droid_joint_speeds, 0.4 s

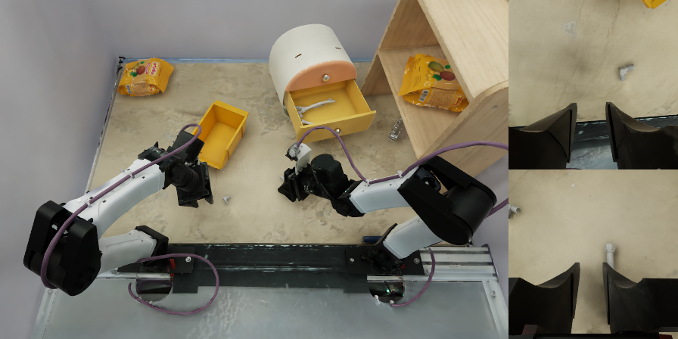R joints 44 86 19 35 -9 10, 219 -47 25, 49 69 -54, 70 -68 -23, 30. L joints -26 66 37 -46 4 -39, 158 188 59, 20 -17 -96, 19 -96 21, 40. Camera -168 31 879, 46 1 -89, 1 -100 -1

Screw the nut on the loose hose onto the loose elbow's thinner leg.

[-0.02, 0.15, 0.00, 0.13, -0.03, -0.02, 0.66, -0.51, 0.65, 0.28, 0.03, -0.39, -0.47, 0.54]
